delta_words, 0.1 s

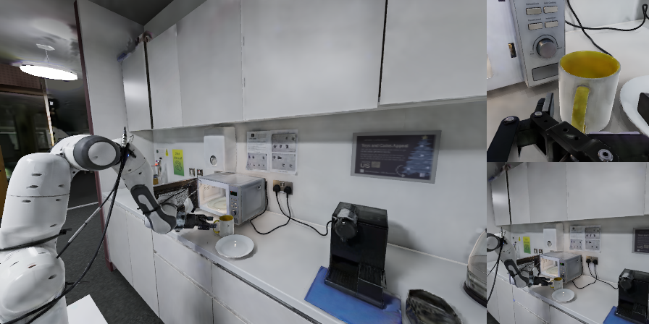R -163 455 931, 89 24 39, 40 0 -92, 88. Camera 540, 0 13 99, 100 2 0

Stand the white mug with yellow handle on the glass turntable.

R right 2 tipaway 0
